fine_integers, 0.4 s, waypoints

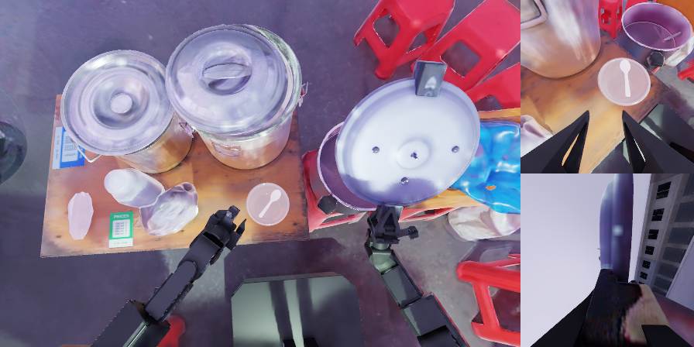R 433 -232 212, 71 -9 70, 69 -7 -72, 29. L 448 204 142, 53 -46 -71, -65 -76 0, 48. Camera 358 131 1068, 23 -1 -97, -8 -100 -1
43329,-23248,21151,-5864,6807,-15781,2852,44759,20361,14201,25200,-9234,10321,4798

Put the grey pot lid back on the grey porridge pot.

44343,-23701,9380,-9312,10625,-14386,0,44773,20344,14201,25206,-9232,10314,4814
